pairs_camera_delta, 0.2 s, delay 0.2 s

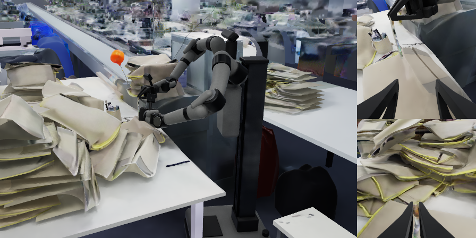R -223 -127 2029, -65 40 -64, -75 -19 64, 7. L -160 -32 1888, -13 -15 98, 98 11 14, 44. Camera 812, 0 -94 -34

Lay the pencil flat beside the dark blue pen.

R: position x=+17 y=+9 z=-20 rotation rx=-0.9 ry=-4.6 rz=+0.0 grip=-7 | L: position x=-6 y=-2 z=+14 rotation rx=+1.7 ry=-0.9 rz=-1.7 grip=+1
